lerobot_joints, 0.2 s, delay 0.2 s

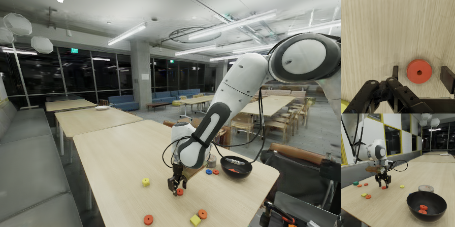R joints 13 28 1 -125 -2 153 16, 543 137 15, -1 0 -100, 2 100 0, 60. Camera 168 558 547, 70 -68 -24, -70 -72 -1
{"j1.pos": 12.7, "j2.pos": 27.6, "j3.pos": 0.9, "j4.pos": -124.8, "j5.pos": -1.6, "j6.pos": 153.1, "j7.pos": 15.8, "grip.pos": 71}

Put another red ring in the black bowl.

{"j1.pos": 13.1, "j2.pos": 27.7, "j3.pos": 0.6, "j4.pos": -124.9, "j5.pos": -2.1, "j6.pos": 153.6, "j7.pos": 16.2, "grip.pos": 72}
